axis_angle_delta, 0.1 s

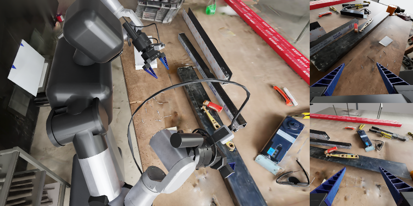R 444 -315 232, 79 22 -57, 28 -96 1, 103. L 335 215 141, 49 -64 -59, -74 -66 10, 103. Camera 151 -557 871, 11 61 -79, 98 -18 0

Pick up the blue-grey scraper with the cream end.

left position: 0.2 -0.4 0.3; rotation: -0.94 -0.34 -0.08 1.0
